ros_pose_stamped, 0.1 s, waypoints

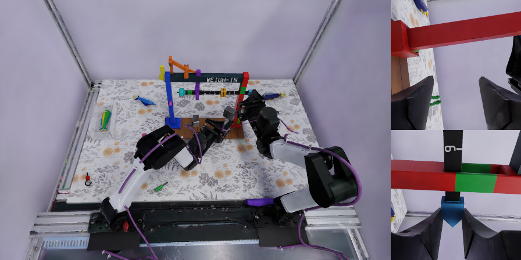R 425 -224 244, 97 22 -2, 1 4 100, 25. L 371 -142 106, 78 -62 9, -14 -3 99, 60. Camera -199 42 899, 57 -4 -82, -3 -100 2
right_pose: {position: {x: 0.4248, y: -0.2241, z: 0.2438}, orientation: {x: 0.435, y: 0.566, z: 0.540, w: 0.445}}
right_gripper: {position: 0.0253}
left_pose: {position: {x: 0.3713, y: -0.1422, z: 0.1063}, orientation: {x: 0.620, y: 0.260, z: 0.358, w: 0.648}}
left_gripper: {position: 0.0596}

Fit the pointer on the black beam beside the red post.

right_pose: {position: {x: 0.4246, y: -0.2259, z: 0.2446}, orientation: {x: 0.435, y: 0.567, z: 0.540, w: 0.444}}
right_gripper: {position: 0.0379}
left_pose: {position: {x: 0.3707, y: -0.1426, z: 0.1059}, orientation: {x: 0.620, y: 0.263, z: 0.358, w: 0.646}}
left_gripper: {position: 0.0603}
